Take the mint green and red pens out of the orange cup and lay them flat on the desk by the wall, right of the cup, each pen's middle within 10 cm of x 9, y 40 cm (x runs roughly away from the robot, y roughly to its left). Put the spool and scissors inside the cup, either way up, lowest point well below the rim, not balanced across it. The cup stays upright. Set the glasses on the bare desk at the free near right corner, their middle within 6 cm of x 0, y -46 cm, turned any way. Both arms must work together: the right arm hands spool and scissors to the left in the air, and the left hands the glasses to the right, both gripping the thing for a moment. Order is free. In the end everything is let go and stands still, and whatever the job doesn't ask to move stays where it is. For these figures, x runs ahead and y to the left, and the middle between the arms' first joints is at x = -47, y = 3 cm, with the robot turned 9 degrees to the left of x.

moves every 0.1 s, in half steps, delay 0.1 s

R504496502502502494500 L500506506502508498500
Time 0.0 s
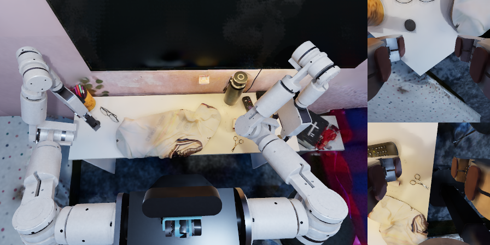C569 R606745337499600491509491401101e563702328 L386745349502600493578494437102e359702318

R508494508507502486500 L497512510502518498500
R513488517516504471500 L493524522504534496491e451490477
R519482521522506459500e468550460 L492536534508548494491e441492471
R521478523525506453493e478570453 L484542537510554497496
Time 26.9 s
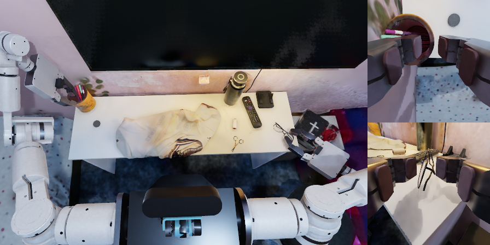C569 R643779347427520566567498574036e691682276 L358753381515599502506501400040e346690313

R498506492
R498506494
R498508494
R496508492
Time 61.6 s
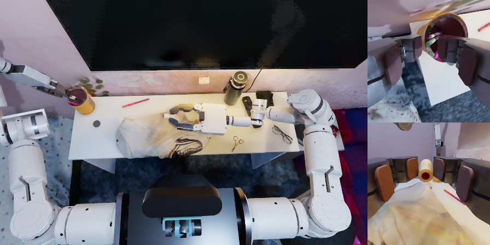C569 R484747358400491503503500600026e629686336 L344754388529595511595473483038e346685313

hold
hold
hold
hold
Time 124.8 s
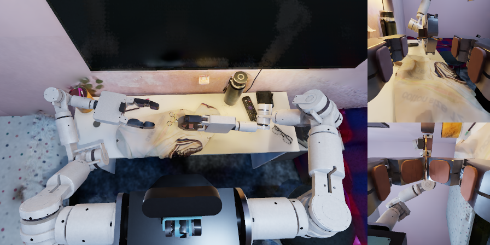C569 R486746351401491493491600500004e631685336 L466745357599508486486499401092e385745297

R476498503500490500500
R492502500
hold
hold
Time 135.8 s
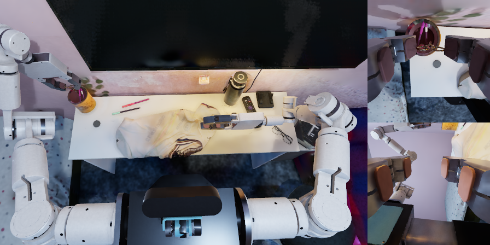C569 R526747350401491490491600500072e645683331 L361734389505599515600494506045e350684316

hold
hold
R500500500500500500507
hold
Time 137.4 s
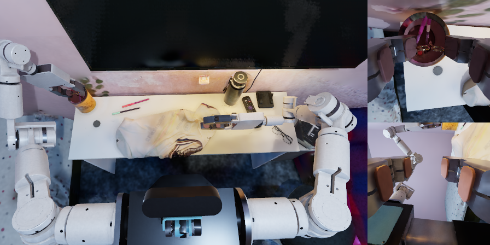C569 R526747350401491490491600500071e645683331 L359758390515598515599484505045e345698310

L502516500500500500524
L500502500500500500524
R500500500500500500505 L498490500500500500515
L500484500500500500507
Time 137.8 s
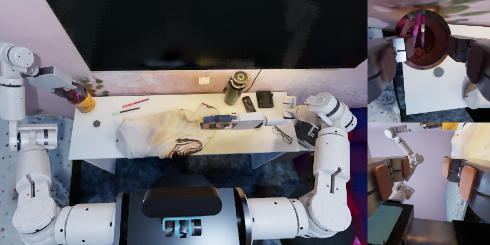C569 R526747350401491490491600500066e645683331 L359758391515598515599484505072e345699310

L500476498e508492508
L498468496e508488508
L503444490
R500500500500500500506 L503426484502500504500
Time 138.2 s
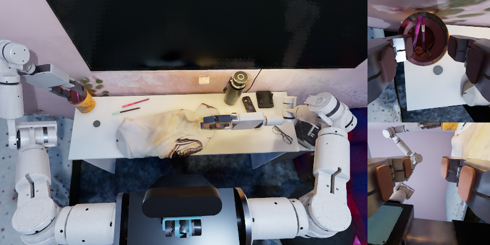C569 R526747350401491490491600500071e645683331 L359749388514598515599485506074e347695312

L509416472501500510505
L516414463499500512500
R500500500500500500505 L513436473501500510500
L509458482502500506500
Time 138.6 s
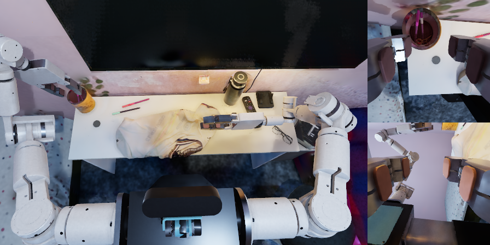C569 R526747350401491490491600500068e645683331 L361735383508598516599491506079e348689314

L504482492
L502494500
hold
R500500500500500500505
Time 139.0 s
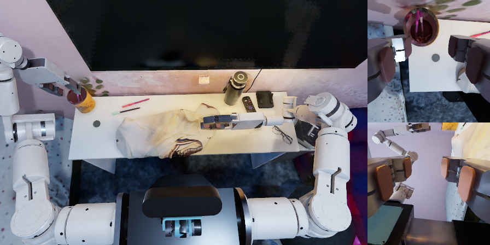C569 R526747350401491490491600500071e645683331 L362733382507599515599492506079e349688315

hold
hold
R500500500500500500507
hold
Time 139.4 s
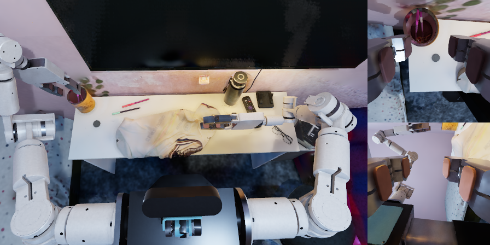C569 R526747350401491490491600500068e645683331 L362733382507599515599492506079e349688315

hold
hold
hold
R500500498500500500505
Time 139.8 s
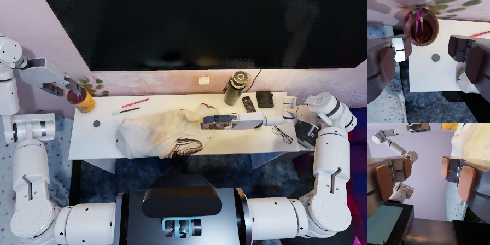C569 R526747350401491490491600500073e645683331 L362733382507599515599492506079e349688315

hold
hold
R500500500500500500506
hold
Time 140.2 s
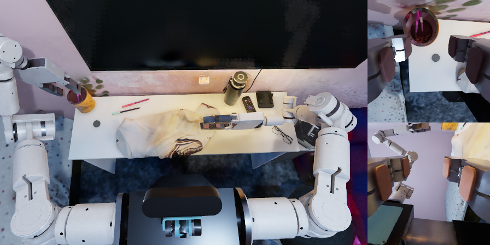C569 R526747350401491490491600500068e645683331 L362733382507599515599492506079e349688315

hold
hold
hold
hold
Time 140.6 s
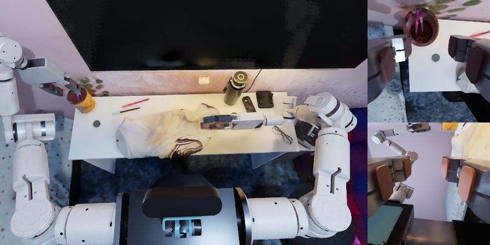C569 R526747350401491490491600500072e645683331 L362733382507599515599492506079e349688315

hold
hold
R500500500500500500506
hold
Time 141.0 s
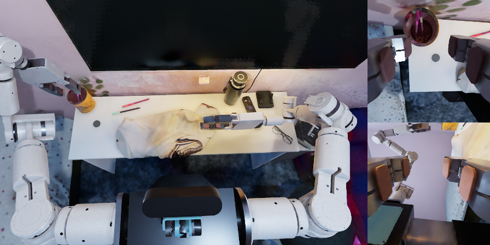C569 R526747350401491490491600500067e645683331 L362733382507599515599492506079e349688315

hold
hold
hold
hold
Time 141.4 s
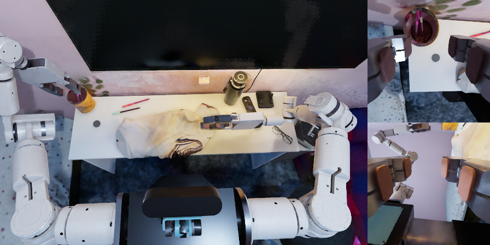C569 R526747350401491490491600500072e645683331 L362733382507599515599492506079e349688315

hold
hold
R500500500500500500507
hold
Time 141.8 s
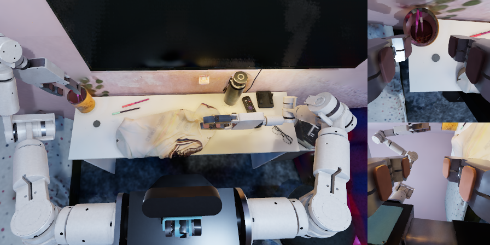C569 R526747350401491490491600500068e645683331 L362733382507599515599492506079e349688315

hold
hold
hold
hold
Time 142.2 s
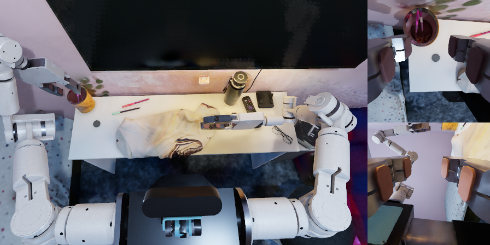C569 R526747350401491490491600500073e645683331 L362733382507599515599492506079e349688315

hold
hold
R500500500500500500506
hold
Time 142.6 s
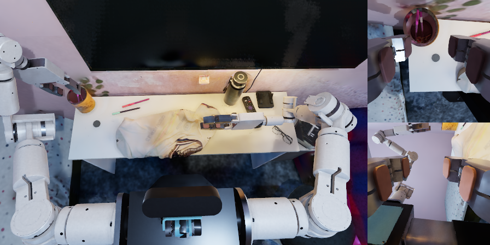C569 R526747350401491490491600500069e645683331 L362733382507599515599492506079e349688315

hold
hold
hold
R500500502500500500505
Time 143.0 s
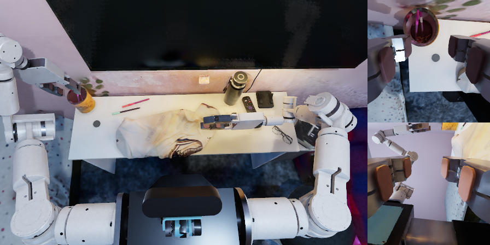C569 R526747350401491490491600500073e645683331 L362733382507599515599492506079e349688315

hold
hold
R500500500500500500506
hold
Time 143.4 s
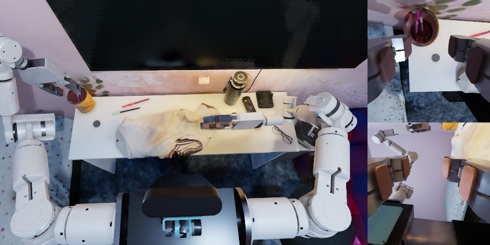C569 R526747350401491490491600500067e645683331 L362733382507599515599492506079e349688315

hold
hold
hold
R500500500500500500506
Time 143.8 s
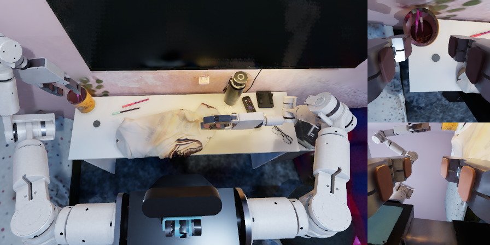C569 R526747350401491490491600500070e645683331 L362733382507599515599492506079e349688315

hold
hold
R500500500500500500505
hold
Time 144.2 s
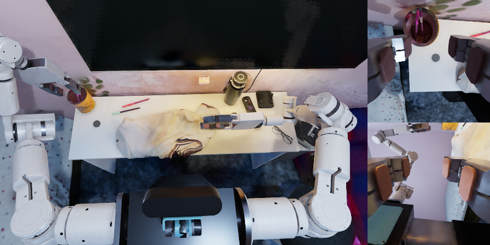C569 R526747350401491490491600500067e645683331 L362733382507599515599492506079e349688315

hold
hold
hold
R500500500500500500506
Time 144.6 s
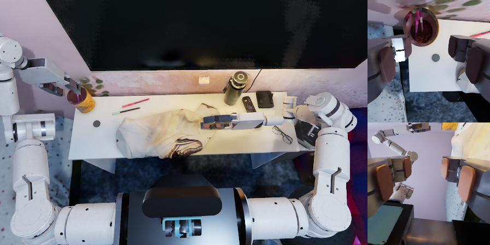C569 R526747350401491490491600500073e645683331 L362733382507599515599492506079e349688315

hold
hold
R500500500500500500505
hold
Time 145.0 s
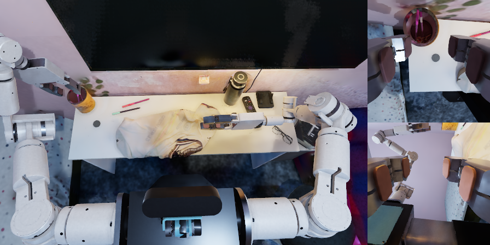C569 R526747350401491490491600500069e645683331 L362733382507599515599492506079e349688315

R500500500500500500505
hold
hold
R500500500500500500506
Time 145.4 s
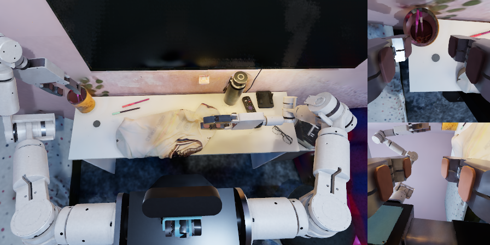C569 R526747350401491490491600500073e645683331 L362733382507599515599492506079e349688315

hold
hold
hold
hold
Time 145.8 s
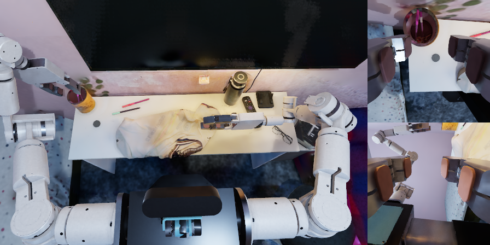C569 R526747350401491490491600500066e645683331 L362733382507599515599492506079e349688315

done
